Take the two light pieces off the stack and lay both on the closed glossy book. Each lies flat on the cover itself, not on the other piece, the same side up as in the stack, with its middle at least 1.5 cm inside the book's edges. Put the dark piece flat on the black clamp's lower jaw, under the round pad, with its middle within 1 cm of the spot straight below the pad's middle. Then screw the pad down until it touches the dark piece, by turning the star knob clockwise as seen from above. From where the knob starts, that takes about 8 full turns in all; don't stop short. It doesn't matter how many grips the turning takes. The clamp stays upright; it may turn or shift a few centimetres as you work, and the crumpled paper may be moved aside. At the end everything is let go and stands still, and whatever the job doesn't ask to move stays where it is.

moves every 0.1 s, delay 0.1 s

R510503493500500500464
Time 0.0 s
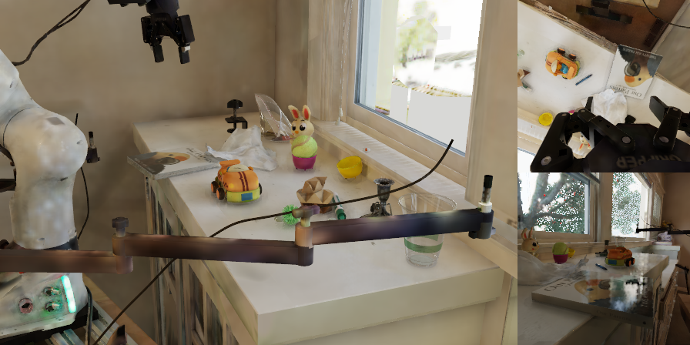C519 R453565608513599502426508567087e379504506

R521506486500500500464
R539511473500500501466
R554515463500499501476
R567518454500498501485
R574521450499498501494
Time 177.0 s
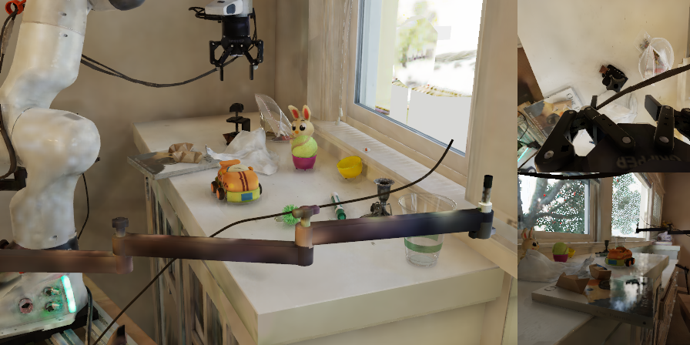C519 R485586670500600500598500518075e425517566

hold
hold
hold
hold
hold
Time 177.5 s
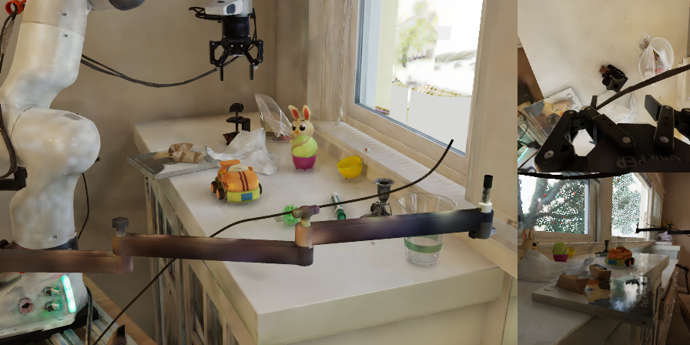C519 R485586670500600500598500518075e425517566

done
